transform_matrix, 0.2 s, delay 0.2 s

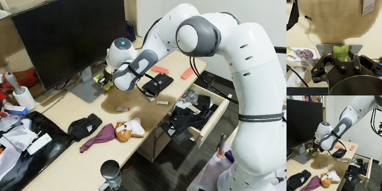R 764 -14 62, 44 4 -90, -13 99 -1, 63. Camera 44 445 830, 48 -50 -72, -72 -69 0
matrix: -0.890 -0.126 0.439 0.764 -0.119 0.992 0.045 -0.014 -0.441 -0.012 -0.898 0.062; gripper: 0.063

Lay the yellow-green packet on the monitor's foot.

matrix: -0.885 -0.130 0.447 0.826 -0.117 0.992 0.057 -0.007 -0.450 -0.002 -0.893 0.031; gripper: 0.023
